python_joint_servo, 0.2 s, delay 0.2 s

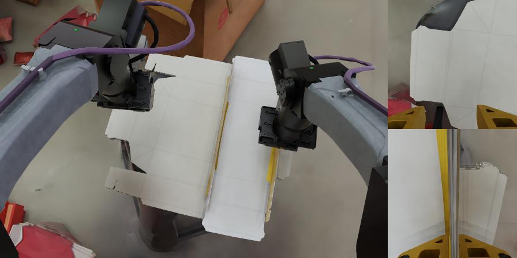R joints 15 117 79 -52 0 20, 354 -137 21, -1 0 -100, -10 -100 1, 3. L joints -13 106 82 -53 -3 -12, 383 152 106, 22 -1 -98, 0 -100 1, 35. Camera 118 7 700, 34 4 -94, 10 -99 0
right.servo_j([0.259, 2.046, 1.372, -0.910, -0.001, 0.356])
right.gripper.move(0.003)
left.servo_j([-0.221, 1.846, 1.422, -0.928, -0.045, -0.213])
left.gripper.move(0.035)

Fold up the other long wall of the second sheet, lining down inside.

right.servo_j([0.264, 2.044, 1.389, -0.920, 0.003, 0.372])
right.gripper.move(0.000)
left.gripper.move(0.036)
